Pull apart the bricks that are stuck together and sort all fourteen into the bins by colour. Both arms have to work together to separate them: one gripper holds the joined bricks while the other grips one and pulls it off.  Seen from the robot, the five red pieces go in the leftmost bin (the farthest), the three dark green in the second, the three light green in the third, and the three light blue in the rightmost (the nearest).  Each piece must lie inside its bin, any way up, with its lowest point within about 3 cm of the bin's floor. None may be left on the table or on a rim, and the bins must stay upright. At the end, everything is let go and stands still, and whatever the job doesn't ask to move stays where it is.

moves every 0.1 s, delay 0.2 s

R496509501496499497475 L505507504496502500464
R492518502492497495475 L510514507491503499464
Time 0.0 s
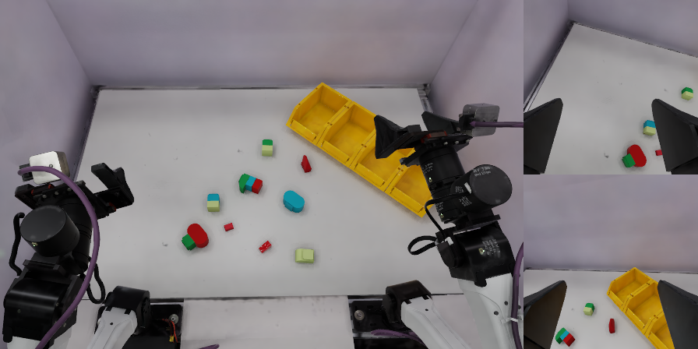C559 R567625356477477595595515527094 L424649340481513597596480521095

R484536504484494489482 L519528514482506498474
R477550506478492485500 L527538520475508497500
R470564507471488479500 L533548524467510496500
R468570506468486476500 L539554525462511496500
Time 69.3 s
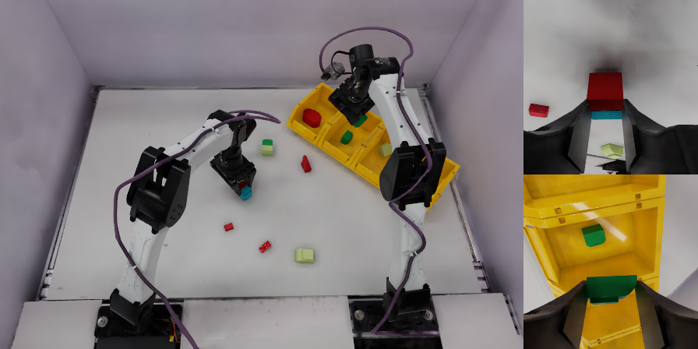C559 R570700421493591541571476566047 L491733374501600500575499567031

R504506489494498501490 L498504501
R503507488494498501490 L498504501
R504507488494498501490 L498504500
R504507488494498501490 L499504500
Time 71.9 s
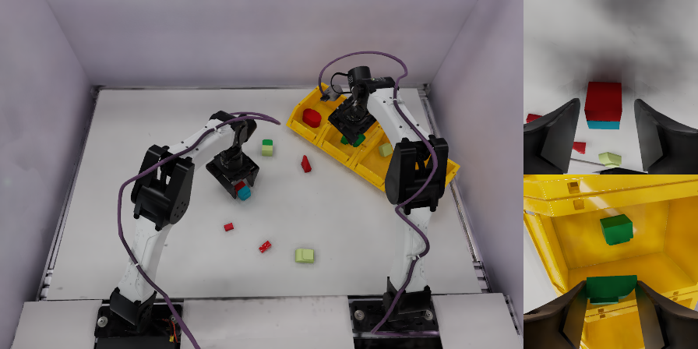C559 R571717415492594532570482569047 L488737376497600499572503569058

R499506507503500501514 L500500506500500498460
R499500507503500501511 L501499505500501498470
R500480502503500500511 L501499505500501498470
R501462498 L500499504500501498470
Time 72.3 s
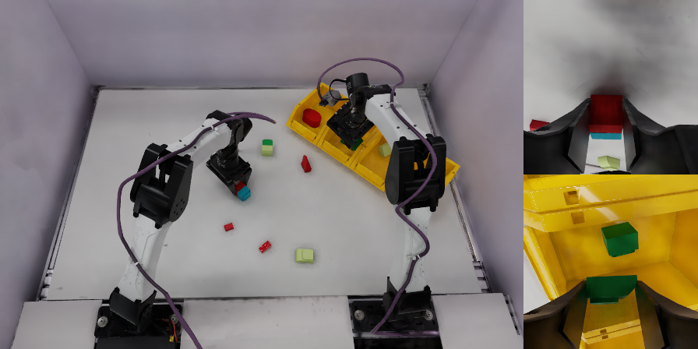C559 R571720415491594534570482569052 L487738376497600498572503570031

R495444495503501500500 L500486503501500498490
R489428495506502501500 L499473502502500498490
R476431488512502501500 L505461503502500493490
R465441478516501502500 L510450505501500489490
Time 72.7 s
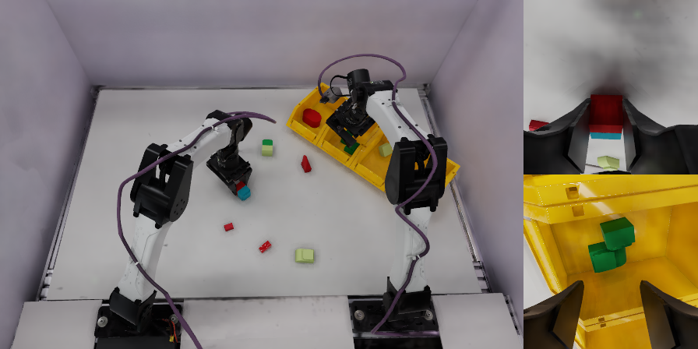C559 R571712416491593535570481569058 L487737377497600498572503570031

R446458461521499505509 L524444508500500480490
R434470455526497508509 L534442510499501473490
R431478453528497512506 L542449509498502469490
R430477457530498516500 L546457507496503468490
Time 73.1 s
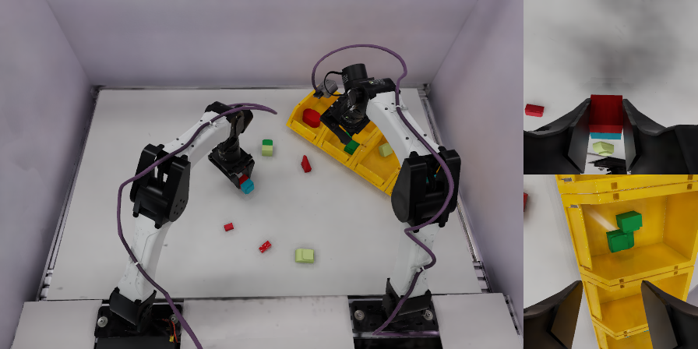C559 R559702401487589544567475570066 L493727380508600500571494570031

R430477460530499520500 L542468504496504471490
R431478459528499523500 L537478503495505475490
R433481464523499523500 L528488501495504481490
R435483470519499522500 L523490503496504484490
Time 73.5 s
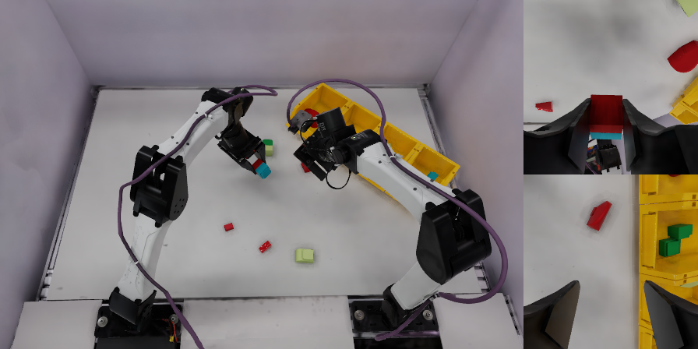C559 R539701380472576559564469570066 L505716382532595499568477569031

R439493493513501516500 L516490502498503488490
R444505509508502510500 L511490502499502491490
R457508525505503506500 L507491501499502493490
R468508532504504504500 L506492501500502494490
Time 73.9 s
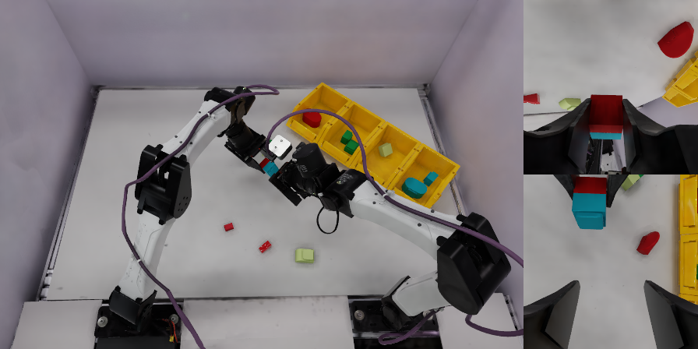C559 R521702369458565563563471572066 L509716383540592496567474569031

R476495530506504505500 L505493502500502494490
R480486527507503506500 L505494501500502494490
R486484521507503505500 L504494501500502494490
R489485517506503505500 L504494501500502494490
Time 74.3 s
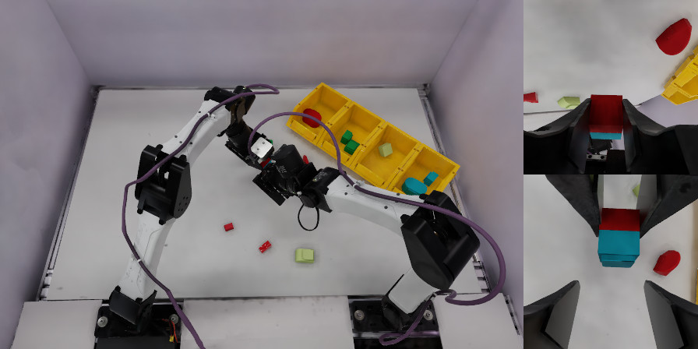C559 R515709374460568562563471573066 L509715383541591496567473569031

R492486514505503504500 L504494501500502495490
R493487513505503504500 L504494501500502495490
R493487513505503504500 L505494501500502495490
R494488512505503504500 L504494501500502495490
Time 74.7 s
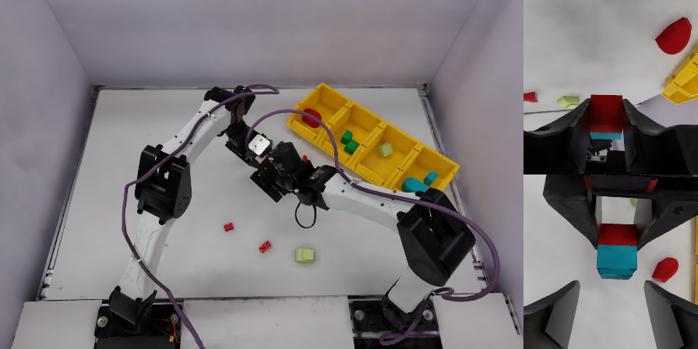C559 R514709376459566563563471572066 L509715383541591496567473569031

R494488512505503504500 L504494501500502495490
R494488512505503504500 L504494501500502495490
R494488512505503503500 L504494502500502495490
R494488512504503503500 L504494502500501495490
R495489511504503503500 L503495501500502495490
R496490509504503503500 L503496500500502496490
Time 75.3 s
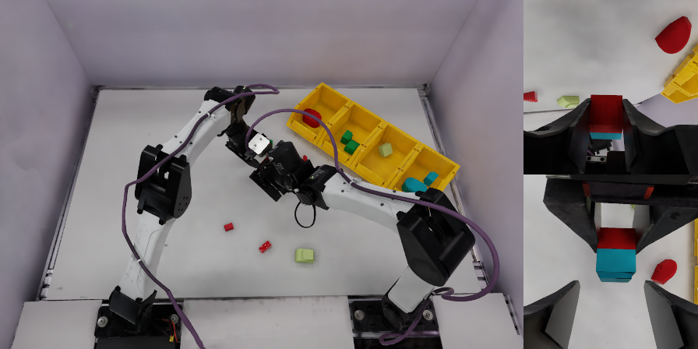C559 R513708376458565563563471572066 L510715383542591496567473569031

R497492508503503503500 L503497501500502496490
R497492508503503502500 L503497501500502496490
R497493507503503502500 L503497501500502496490
R497493507503503502500 L503497501500502496490
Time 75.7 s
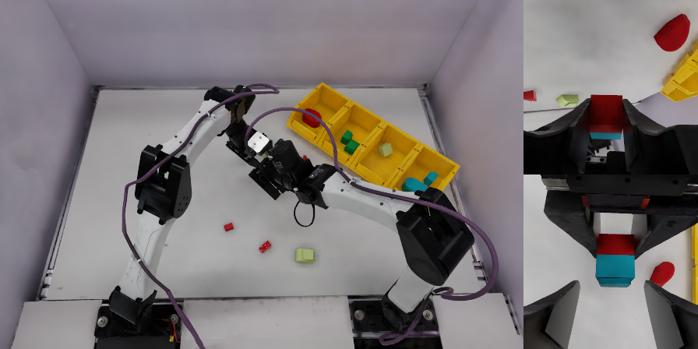C559 R513707377458565564564470571066 L510714383542590495567472569031

R497493507503502502500 L502497501500501497490
R497493507503502503500 L502497501500501497490
R496493507503502503500 L502497501500501497490
R497493507502502502500 L502497501500501497490
R497494506502502502500 L502497501500501497490
R497494506502502502500 L502497501500501497490
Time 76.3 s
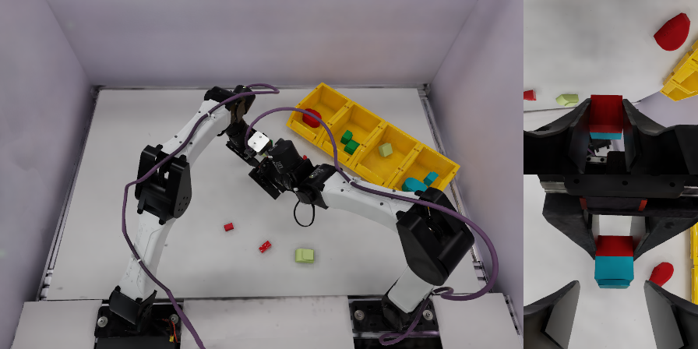C559 R513707377458564565564470571066 L510714383543590495567472569031

R497494506502502502500 L501498502
R497494506502502502500 L501499502
R497494506502502502500 L500499503
R497494506502502502500 L500499503
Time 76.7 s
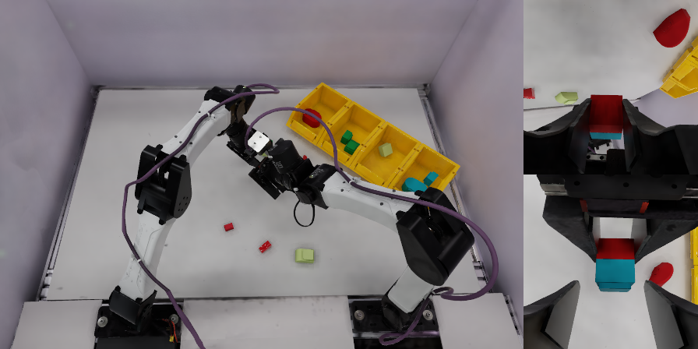C559 R513707377458564565564470571066 L511714382544590494567472569031

R498494505502502502500 L500500503
R499496503 L499500503
R500498502 L499500502
L499500503
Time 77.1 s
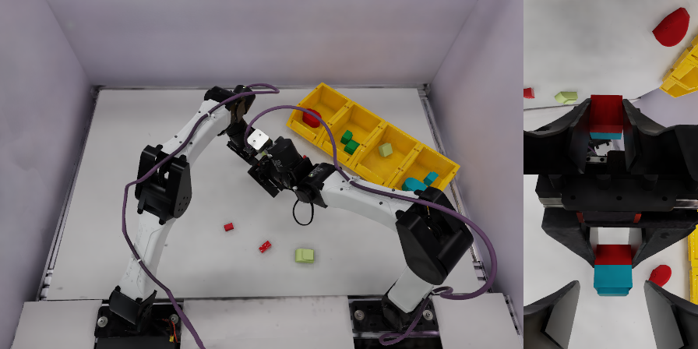C559 R512706378458562566565470570066 L511714382544589494567471569031

L499500503
L499500503
R497498500499500499500 L499500502
R495497500499499498500 L500500501
R495498500499499498460
R499502496498499497460
R501506493497499497460
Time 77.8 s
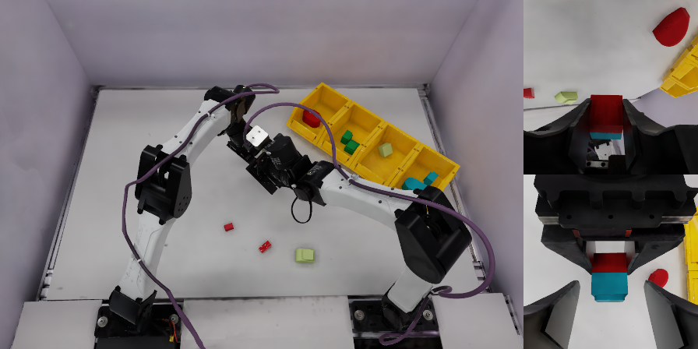C559 R510704380458561567566470569055 L511714382544589494567471569031

R502507493497499496469
R502507493497499496470 L498501499
R502507493497499496470 L498501498
R508504487497499497490 L498501498
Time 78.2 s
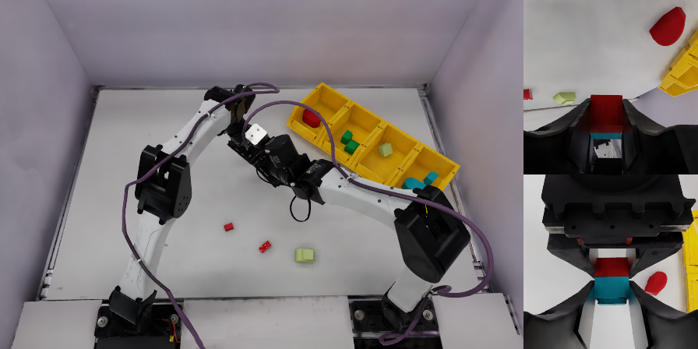C559 R510704380458561567566470569031 L511713383545589495566470568031

R513501480497499497490 L498501499
R528497470497499497490 L498501499
R543493460497499496490 L497501499
R565495464496500494490 L495503502
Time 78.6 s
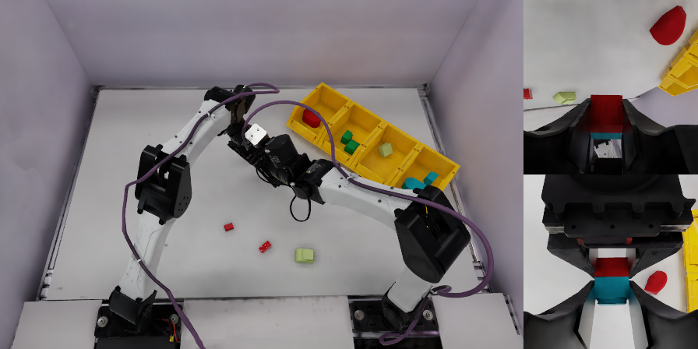C559 R511703379458560567566470569031 L512713382547588493566469568031

R579497475495501491490 L492504505502499503490
R588504494494503488490 L491510503502499509490
R590512501491502485490 L489516502502499515490
R587517501488501484490 L485529501502499526490
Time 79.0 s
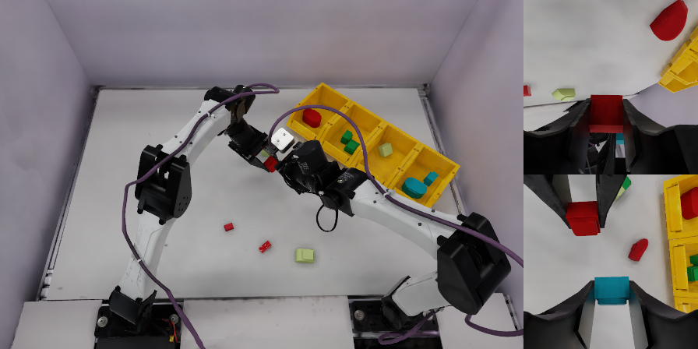C559 R533697374464562570570468564031 L512713382547588494566470569031

R585519500487499485490 L482538500502499535490
R582515499486498487490 L483545497502500540490
R579509502487497490490 L482548493502500542490
R576505505488496492490 L481543493502499533490
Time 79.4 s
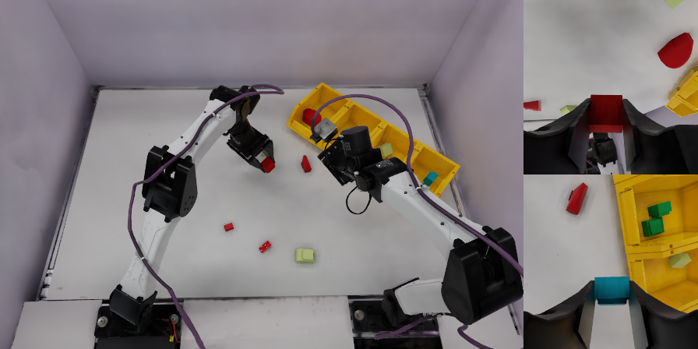C559 R562700379482572567572464559031 L509722385526597497572483567031

R573505508488496494490 L480537495501498523490
R572509508487495496490 L481526497501497515490
R571509507488495498490 L487519501502497509490
R564507507489495500490 L492511505503497506490
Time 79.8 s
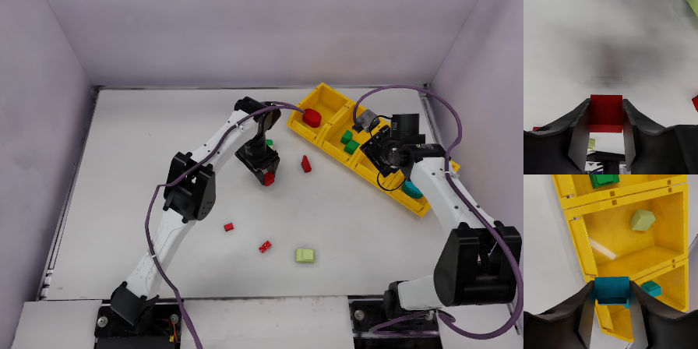C559 R590700385493579561574464557031 L506735381503600495576501565031

R556506506491495502490 L495504506504498504490
R540505504492494503490 L496500506504498504490
R528506501494493504490 L496500505504498504490
R515506498495493504490 L495499503503498504490
